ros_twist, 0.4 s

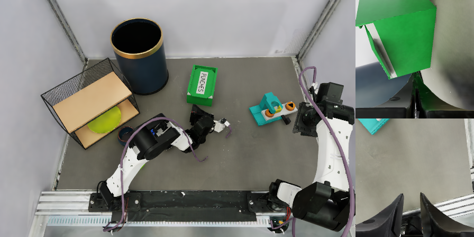R 223 -383 188, 40 -14 -90, -33 -94 -1, 26. L 416 -21 42, 95 -17 -27, -25 12 -96, 0. Camera -157 31 965, 48 3 -87, 1 -100 -3

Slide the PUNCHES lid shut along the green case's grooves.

right_twist: {linear: {x: 0.000, y: 0.000, z: 0.000}, angular: {x: 0.00, y: 0.00, z: 0.00}}
right_gripper: {position: 0.026}
left_twist: {linear: {x: 0.005, y: -0.007, z: 0.017}, angular: {x: -0.03, y: -0.03, z: 0.00}}
left_gripper: {position: 0.000}
